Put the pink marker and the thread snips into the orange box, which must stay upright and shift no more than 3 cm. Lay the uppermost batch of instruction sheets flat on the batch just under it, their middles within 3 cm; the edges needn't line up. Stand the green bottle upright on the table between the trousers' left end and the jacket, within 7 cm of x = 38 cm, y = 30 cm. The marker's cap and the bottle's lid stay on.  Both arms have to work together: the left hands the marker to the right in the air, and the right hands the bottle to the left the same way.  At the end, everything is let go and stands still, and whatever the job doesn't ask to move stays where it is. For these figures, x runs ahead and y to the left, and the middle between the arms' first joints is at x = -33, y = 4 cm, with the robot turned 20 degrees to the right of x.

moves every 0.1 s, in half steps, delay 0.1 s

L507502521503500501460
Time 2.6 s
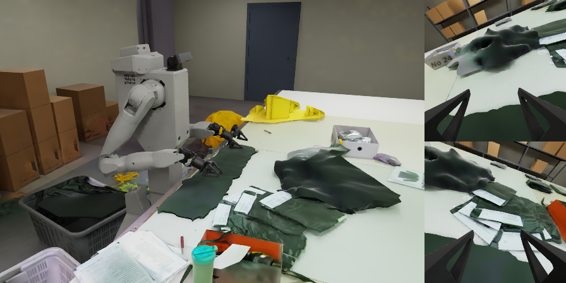C520 R514684624589537473481476405089e362687661 L556683733588535468457531415089e415688802

L514508544508500504460
L518512564513498506460
L519516570515498507466
L519518570515500507483
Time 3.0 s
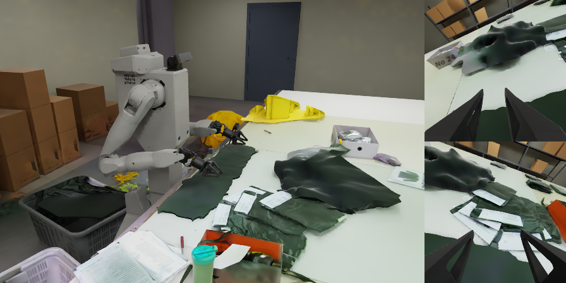C520 R514684624589537473481476405089e362687661 L559682742588537470457534417034e417686806

L519518572515500507495
L520520574516500509500
L519520572513500508500
L520518574513500508500
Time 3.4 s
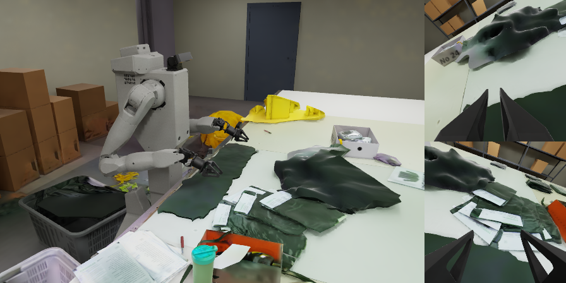C520 R514684624589537473481476405089e362687661 L563684755586543474455540420022e420683815

L520520574515498507500
L519518572515498507500
L519518572514500510500
L521518575514500510500
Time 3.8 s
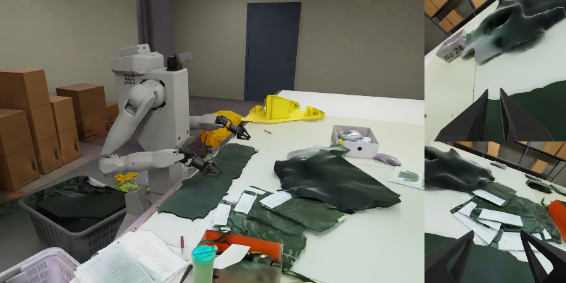C520 R514684624589537473481476405089e362687661 L567686769584549478454545423022e423679823

L523518577515498507500
L522518575515498507500
L519520572513500508500
L520518574515500507500
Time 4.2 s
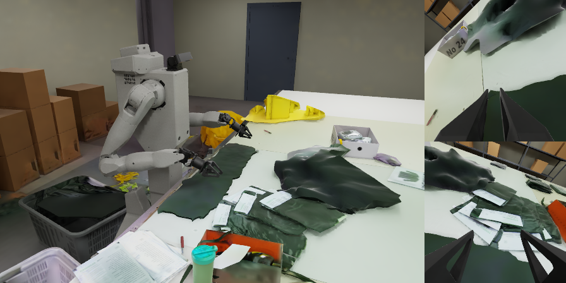C520 R514684624589537473481476405089e362687661 L572688783582555483452549427022e427674832

L521516575515500507500
L522516573515500507500
L523514577515498507500
L522516575513498508500
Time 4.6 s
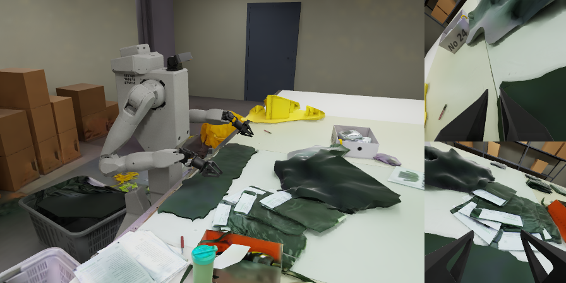C520 R514684624589537473481476405089e362687661 L576691798579560488450553431022e430668839

L521516575513500508500
L521514575515500507500
L521514577515498507500
L522514575515498507500
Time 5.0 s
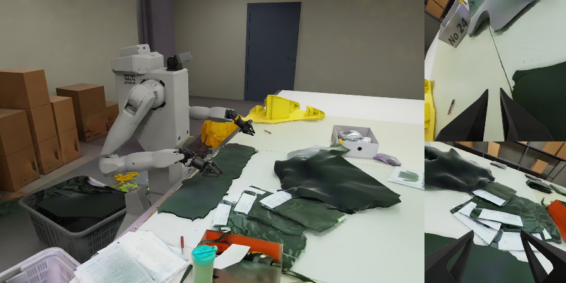C520 R514684624589537473481476405089e362687661 L580693812577564494448556436022e434662846

L522514575515500507500
L523514577515500507500
L524512579515500507500e524478519
L523512577515498507500e523480517
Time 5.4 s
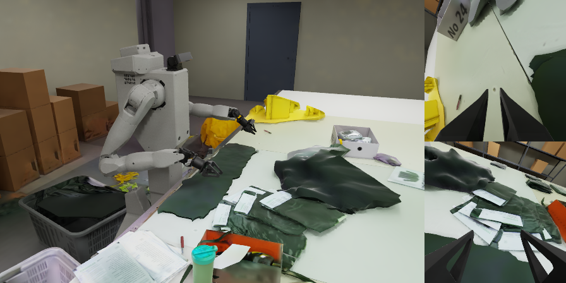C520 R514684624589537473481476405089e362687661 L585695826574568500445559441022e439657851

L525512576513498506500
L522512575513498506500
L525508576515500505500
L526506578515500505500
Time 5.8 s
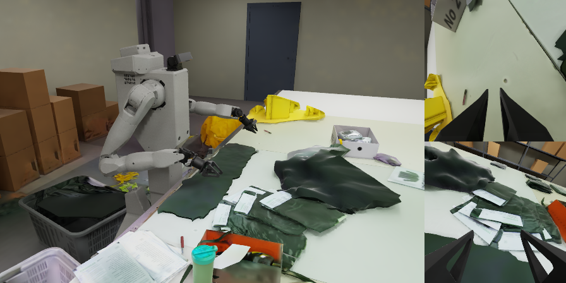C520 R514684624589537473481476405089e362687661 L589697840571571506443561445022e443653854

L524510579515498507500
L522512579515498507500
L523510577515500507500
L523510577515500507500
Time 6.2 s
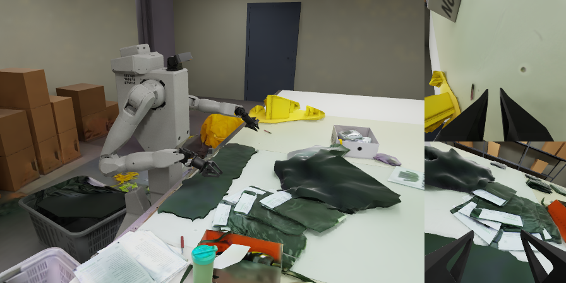C520 R514684624589537473481476405089e362687661 L593699854568572512441564451022e449648857

L523510577515498507500e535480509
L525508576513498506500e536482506
L528504573513498506500
L527506575515500505500
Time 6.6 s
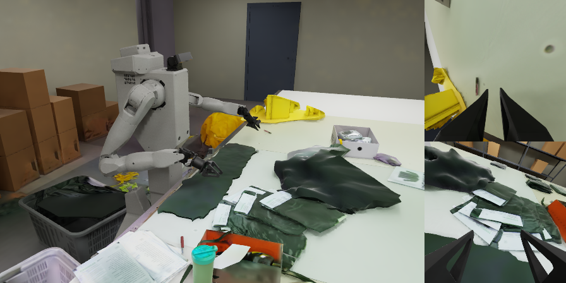C520 R514684624589537473481476405089e362687661 L597702869564574519438565456022e455643859

L529502577515500505500
L528502579515498505500
L528500579515498505500
L529498577515500505500
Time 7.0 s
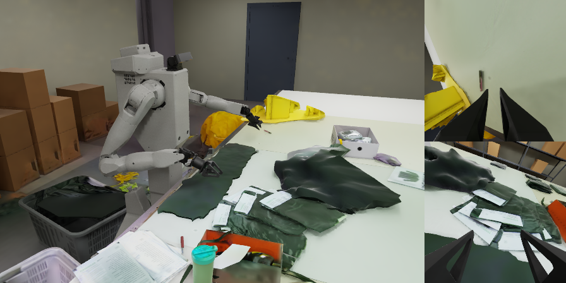C520 R514684624589537473481476405089e362687661 L601705882560576525434565461022e463639861

L530496578515500505500
L530494578516498503500
L523488551511498500500
L522488543508498499500
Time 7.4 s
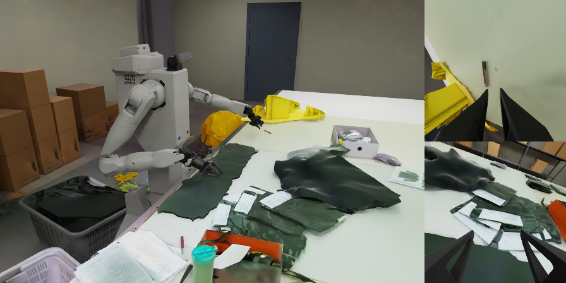C520 R514684624589537473481476405089e362687661 L605707896556576532431565467022e471635860

L519494540507500502500
L516496550510498503500
L516490539507498502500
L516488528506500500500
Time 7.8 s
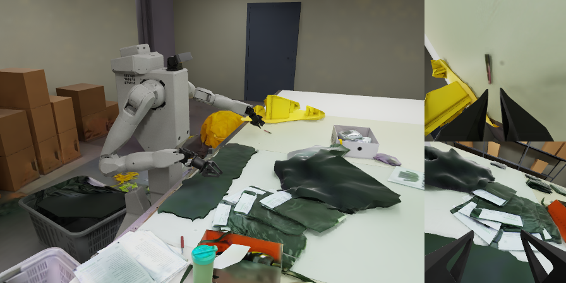C520 R514684624589537473481476405089e362687661 L607708903555576535430565469022e476635859

L513490525
L509494524504498501500
L506498523
L507496521504500501500
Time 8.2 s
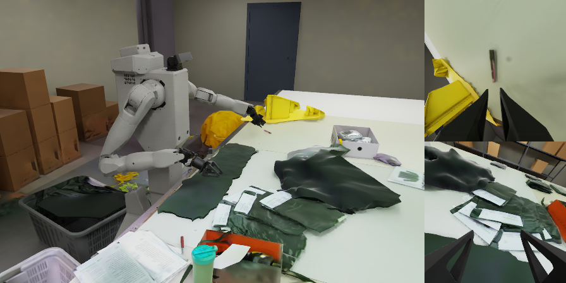C520 R514684624589537473481476405089e362687661 L609707906555575537430565471022e479635858

L507496521
L506498521506498500500
L503496516
L503494509
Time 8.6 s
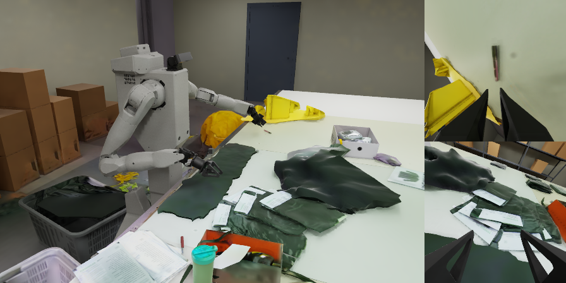C520 R514684624589537473481476405089e362687661 L610707909555575538430565473022e481635857

L500498506
L498500507
L498500507
L498500507
L498500505
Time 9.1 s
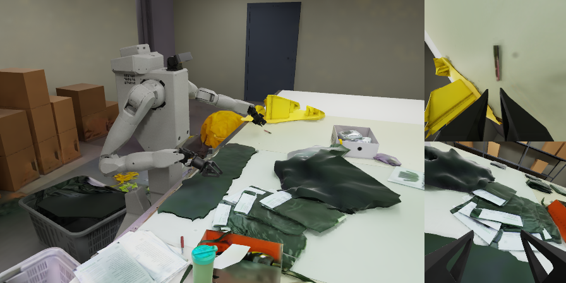C520 R514684624589537473481476405089e362687661 L611707910554575539430566473022e482635857

hold
hold
hold
L516494503504498488540
L532490506510496475540
